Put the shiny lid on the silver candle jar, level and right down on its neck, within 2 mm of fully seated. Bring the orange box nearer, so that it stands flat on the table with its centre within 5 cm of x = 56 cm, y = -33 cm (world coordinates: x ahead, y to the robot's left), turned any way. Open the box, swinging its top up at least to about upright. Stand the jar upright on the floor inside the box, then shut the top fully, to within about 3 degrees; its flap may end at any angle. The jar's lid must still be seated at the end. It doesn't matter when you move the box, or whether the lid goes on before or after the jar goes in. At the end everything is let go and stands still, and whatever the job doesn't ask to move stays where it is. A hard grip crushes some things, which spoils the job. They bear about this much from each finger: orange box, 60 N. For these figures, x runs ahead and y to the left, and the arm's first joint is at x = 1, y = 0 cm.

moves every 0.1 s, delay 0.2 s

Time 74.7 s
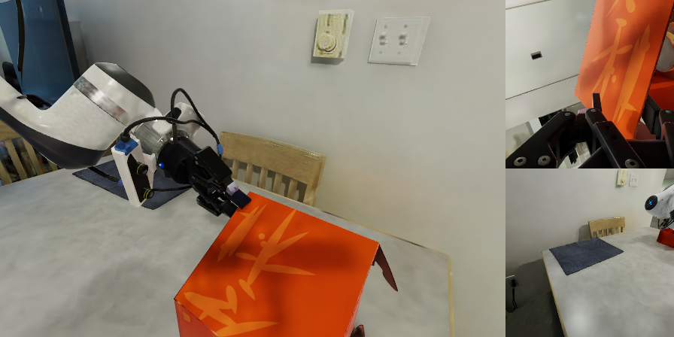C524 R498559336575534444488591539044e382460307

R496524522493494508511
R489515522496496506505
R478493524497497505521
R470474525496498505517
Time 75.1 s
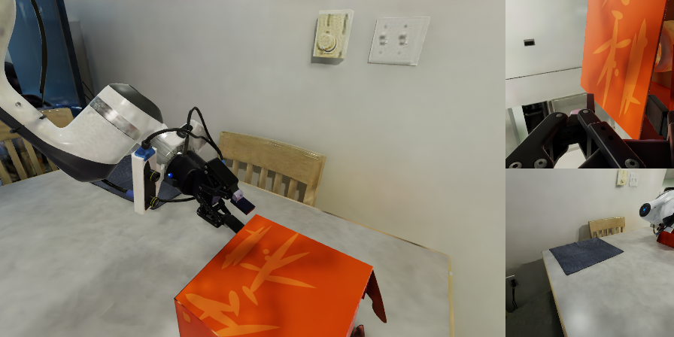C524 R499566342576534445478593528056e384467312

R465460525495498505529
R463453523495498506520
R473465513497498506511
R484480504498499505500
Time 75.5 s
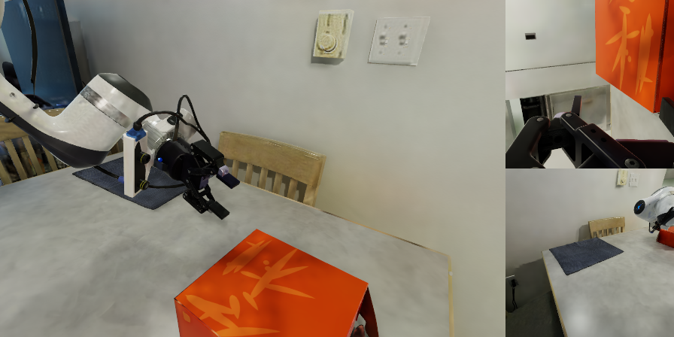C524 R491560350576534445476594524081e381465312

R494494496499499504500
R498503492499500503500
R499506492
R499505493
